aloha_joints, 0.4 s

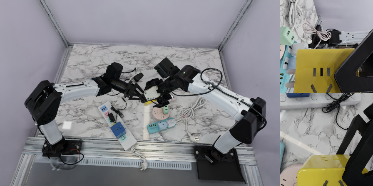R joints 48 98 89 -58 -22 -70, 220 -63 199, -3 52 -85, 84 47 26, 87. L joints -42 108 68 10 64 -56, 231 -22 188, -32 -92 -23, -19 -17 97, 58. Camera -114 -29 872, 47 3 -88, 4 -100 -1
[-0.741, 1.888, 1.179, 0.175, 1.109, -0.976, 0.61, 0.844, 1.708, 1.557, -1.014, -0.380, -1.225, 0.92]

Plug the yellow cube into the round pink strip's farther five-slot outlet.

[-0.741, 1.888, 1.179, 0.173, 1.109, -0.976, 0.18, 0.843, 1.741, 1.569, -1.002, -0.386, -1.223, 0.92]
